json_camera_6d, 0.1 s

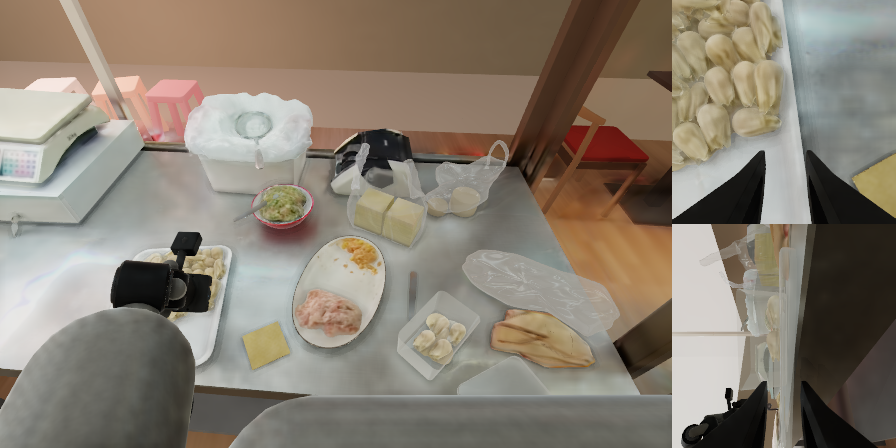R 348 362 591, -41 -64 65, 0 71 70, 21. L -274 143 672, 3 25 97, 100 4 -4, 25. Base. Camera 681, 0 -71 -71
{"right": {"position": [0.348, 0.362, 0.591], "rotation": [0.911, -0.291, 0.293, 0.000, 0.709, 0.705], "gripper": 0.021}, "left": {"position": [-0.274, 0.143, 0.672], "rotation": [0.045, -0.966, 0.253, 0.998, 0.035, -0.044], "gripper": 0.025}, "base": [0.000, 0.000, 0.000]}

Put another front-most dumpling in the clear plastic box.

{"right": {"position": [0.347, 0.363, 0.591], "rotation": [0.911, -0.292, 0.293, 0.000, 0.708, 0.706], "gripper": 0.022}, "left": {"position": [-0.302, 0.148, 0.669], "rotation": [0.026, -0.962, 0.271, 0.999, 0.019, -0.029], "gripper": 0.025}, "base": [0.000, 0.000, 0.000]}
